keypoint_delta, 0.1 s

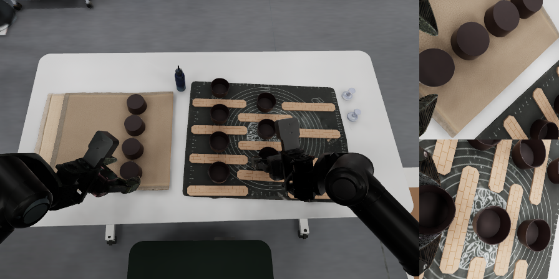R 195 825 284, -10 86 50, 98 0 20, 62. L -215 808 234, 30 86 41, 80 1 -60, 79. Camera 854, 2 93 38, 100 -2 0

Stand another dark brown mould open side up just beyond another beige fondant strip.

R500503499479500495522500504 L502513499475501516525503479
